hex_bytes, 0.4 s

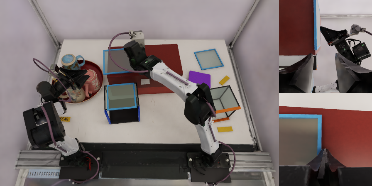R -21 768 641, -7 49 87, 99 -3 10, 0. L -272 760 532, 62 0 79, -1 -100 0, 41. Camera 981, -1 87 49, 100 1 0

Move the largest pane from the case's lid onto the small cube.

7FC7AE80D80981C811FFF800800800800800800875
